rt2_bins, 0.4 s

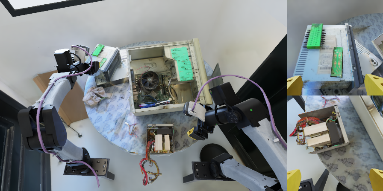R 151 -162 237, 12 53 -84, 97 -26 -2, 80. L 481 324 238, 86 -25 -45, -28 -96 1, 69. Camera -100 18 861, 52 3 -85, 3 -100 -1

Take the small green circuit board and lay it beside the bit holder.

0 128 128 128 128 128 128 37 128 128 129 128 128 128 63
